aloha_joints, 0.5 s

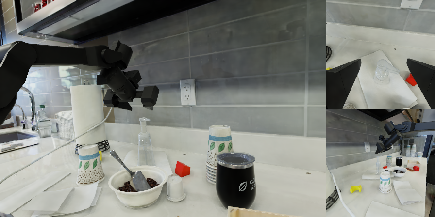R joints 21 116 122 -43 0 0, 525 206 226, 74 30 -61, 37 -93 0, 81. Camera 123 -326 284, 69 72 -10, 72 -70 -6
[0.373, 2.027, 2.123, -0.753, -0.007, -0.005, 0.95]

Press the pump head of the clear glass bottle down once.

[0.372, 1.984, 2.160, -0.813, -0.008, -0.005, 1.00]
